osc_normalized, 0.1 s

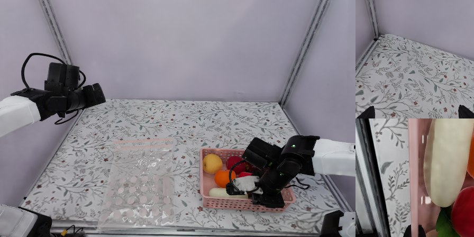R 118 -226 80, 3 14 -99, 100 -5 2, 5. L 400 339 275, 85 7 -52, 21 -95 22, 89. Camera -181 6 668, 76 2 -64, 2 -100 -1

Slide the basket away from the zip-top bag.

[-0.022, -0.010, 0.000, 0.000, 0.000, 0.000, 1.00, 0.000, 0.000, 0.000, 0.000, 0.000, 0.000, -1.00]
